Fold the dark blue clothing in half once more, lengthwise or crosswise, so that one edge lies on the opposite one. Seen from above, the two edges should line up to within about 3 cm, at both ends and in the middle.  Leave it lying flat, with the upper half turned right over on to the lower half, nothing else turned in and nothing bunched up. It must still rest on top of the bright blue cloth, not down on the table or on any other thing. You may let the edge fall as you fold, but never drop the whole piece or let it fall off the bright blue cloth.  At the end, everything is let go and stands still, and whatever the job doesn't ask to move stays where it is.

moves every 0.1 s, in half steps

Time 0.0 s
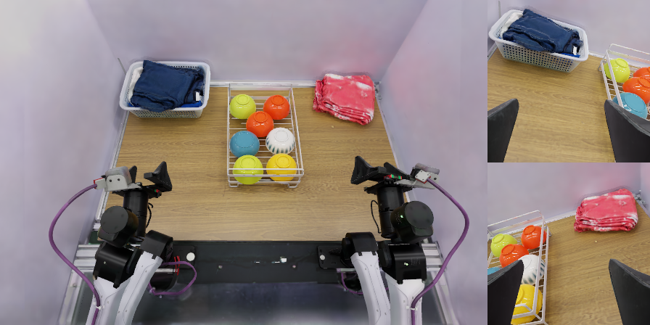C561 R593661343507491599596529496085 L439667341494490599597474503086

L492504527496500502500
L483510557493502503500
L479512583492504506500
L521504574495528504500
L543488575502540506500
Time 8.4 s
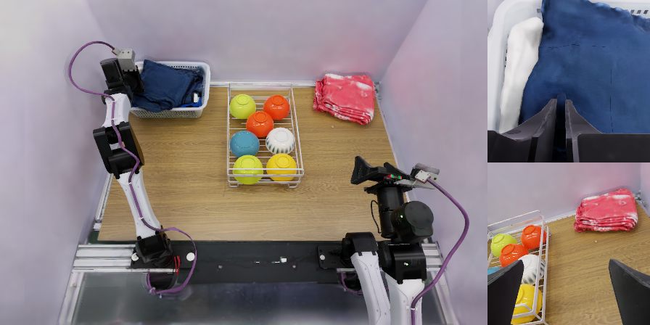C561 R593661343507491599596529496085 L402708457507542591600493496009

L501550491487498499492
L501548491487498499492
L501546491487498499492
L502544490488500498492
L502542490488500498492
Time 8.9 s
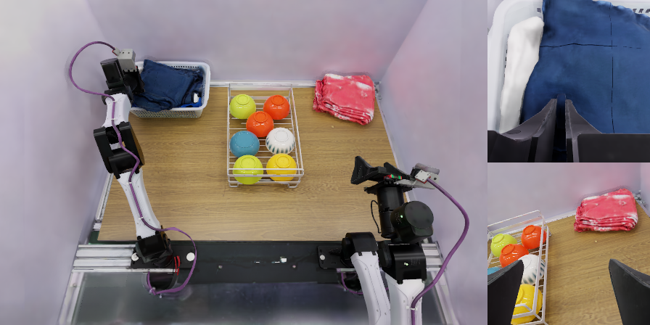C561 R593661343507491599596529496085 L402709458507542591600493495009

L502542490488500497492
L502542490488500497492
L504540489488500497492
L503540488488500497492
L503538488488500497492
L503538488488500497492
L508504492488500497492
L510470498488498497492
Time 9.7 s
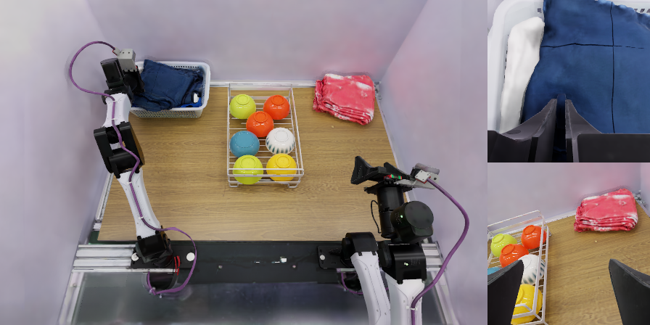C561 R593661343507491599596529496085 L402709458507543590600493495009

L514442496488498507492
L519416494493498520492
L535388490499498533492
L546366491505500541492
L573356493507502547492
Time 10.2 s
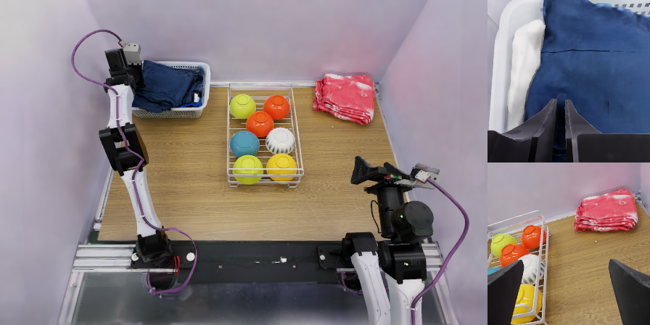C561 R593661343507491599596529496085 L404704458498552586600507498009

L567368493510502535492
L581360491515504535492
L558370488517504523492
L566362487520504526492
L560370487519506518492
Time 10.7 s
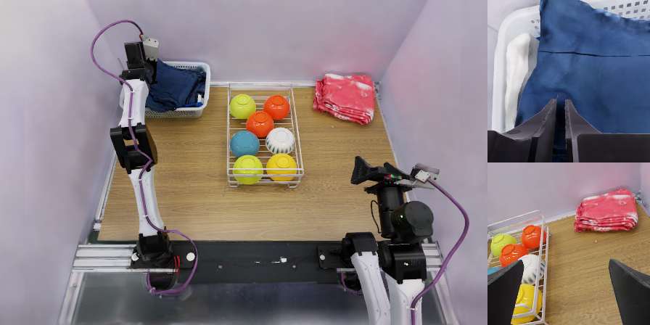C561 R593661343507491599596529496085 L413699459489553584596526497009

L579368486520506522492
L581374485520506522492
L595386483518506527492
L603396482517506530492
L591402483517504530492
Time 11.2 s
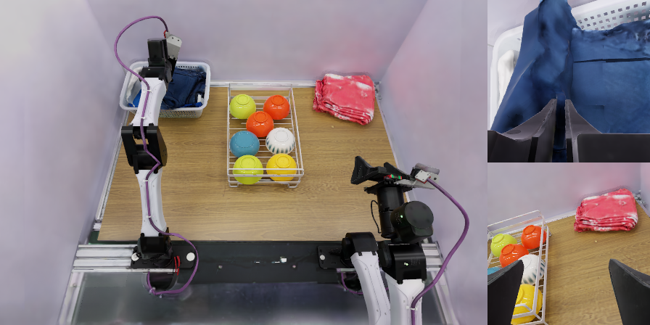C561 R593661343507491599596529496085 L429695458485551585591541491009

L584408484520500531492
L576404485524498531492
L575400487527498528492
L585398490530500529492
L593400493533502527492
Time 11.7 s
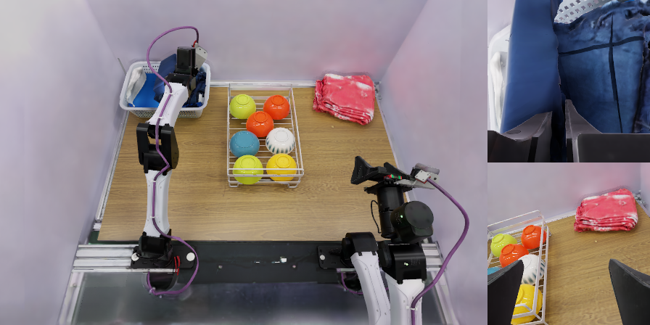C561 R593661343507491599596529496085 L442701456475550583579560488009

L589408495534502523492
L590424496531504522492
L582436498530502520492
L561444500528500514492
L540454502526498515492
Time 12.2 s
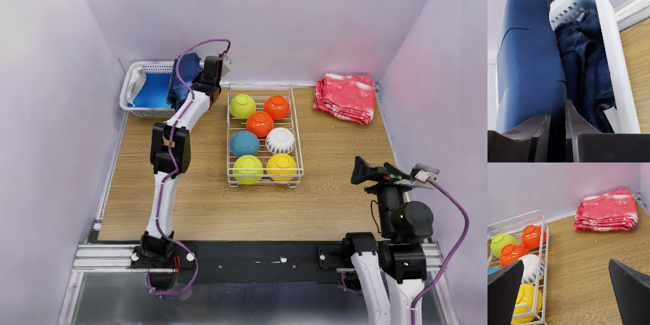C561 R593661343507491599596529496085 L460702455474542587567572486009

L525460502525494513492
L511470504523492512492
L506474504520492511492
L508472503519492509492
L510468502519494505492
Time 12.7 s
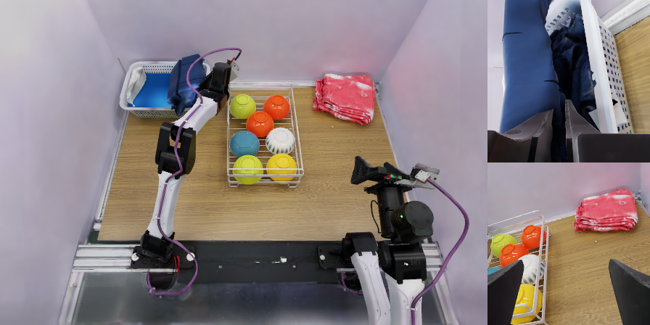C561 R593661343507491599596529496085 L463705455469537588560579488009

L512468502519496503492
L512468502518496501492
L512470502518496501492
L514472503516498502492
L513470501515498500530
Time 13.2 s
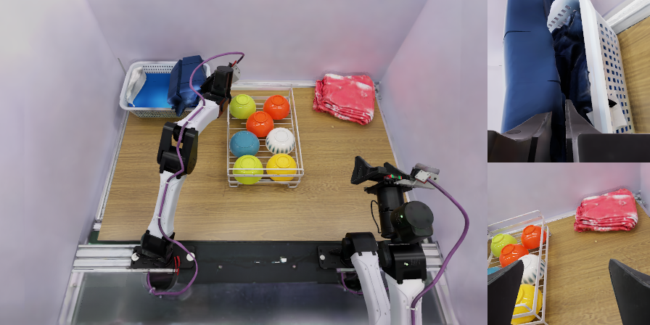C561 R593661343507491599596529496085 L463707455466533588556582490010

L513468501514500498530
L513466501515500496526
L514478498510502493500
L516480497508502492500
L514478498508502492500
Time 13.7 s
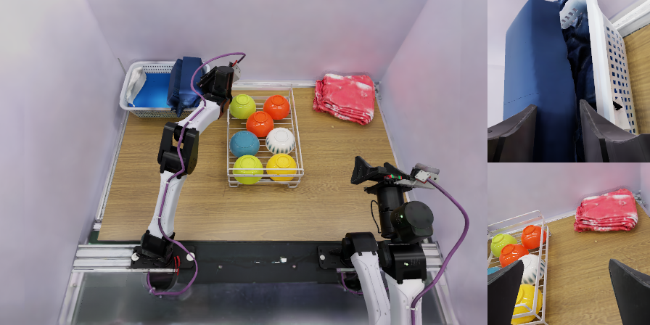C561 R593661343507491599596529496085 L463705456465530589555584493037

L514480498508502492500
L510480498508502492500
L508480499506502493500
L504476498507502495500
L500472500505500496500
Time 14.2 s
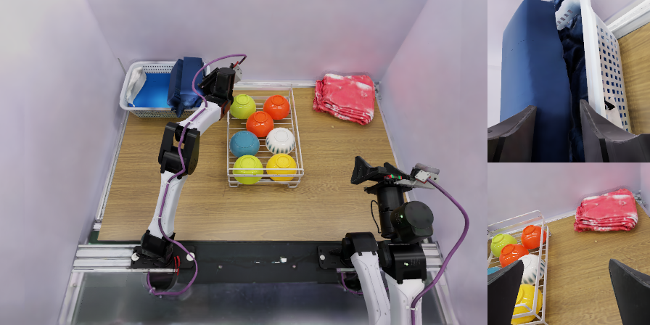C561 R593661343507491599596529496085 L464707455465530589556583494037

L500472500506500498500
L500474500
L500476500
L500478500
L498484501
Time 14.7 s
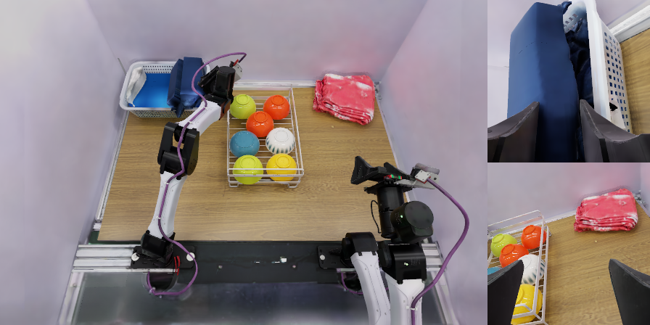C561 R593661343507491599596529496085 L465704455466528590557582496037

L496492502
L496498502
hold
hold
hold
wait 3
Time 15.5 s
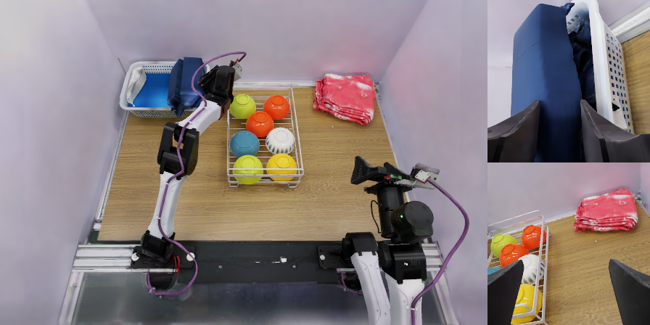C561 R593661343507491599596529496085 L465703455466528590557582496037

L511484489
L519468474
L519454464502500495500
L517440454504500489500
L498440449505498481509
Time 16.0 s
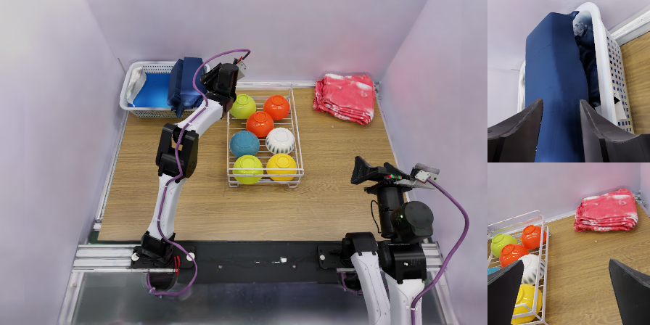C561 R593661343507491599596529496085 L469695451469527591558581495038

L481452451504498470509
L469466452505498461515
L460476456504500455509
L454478459505500450514
L454476463506502447508
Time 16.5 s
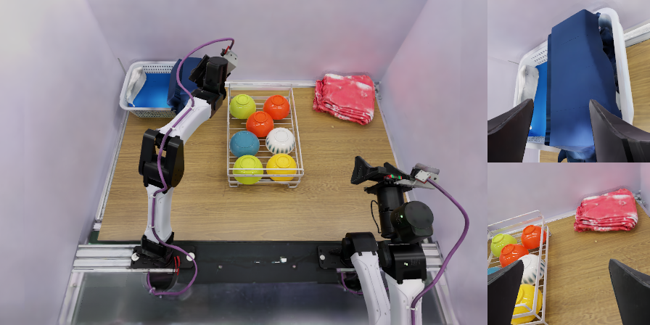C561 R593661343507491599596529496085 L465683443475528593573569499056

L460476463505504446514
L465478463505504446509
L468480461505506446514
L470484461505506446509
L470486461503506446514
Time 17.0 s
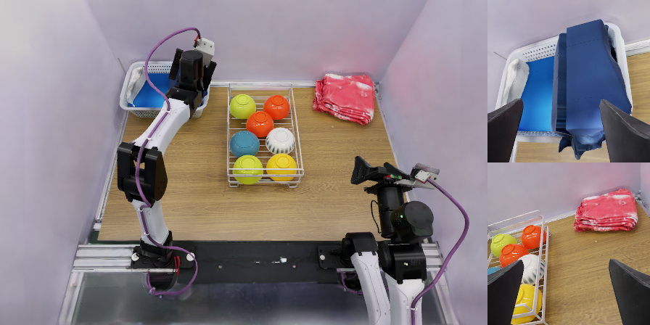C561 R593661343507491599596529496085 L456671435486526595591541502078

L471484462503506446509
L483500477500506459506
L495518489497504473500
L504536500494504485500
L506548504490502491500
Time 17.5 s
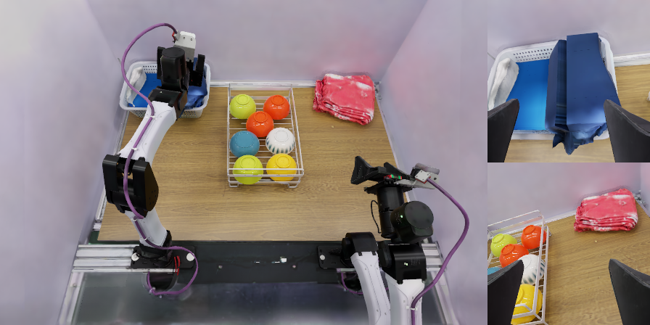C561 R593661343507491599596529496085 L453664431492523597597523502085

L503548503491502493500
L500544504491500495500
L500540504492500497500
L496526506
L496518506
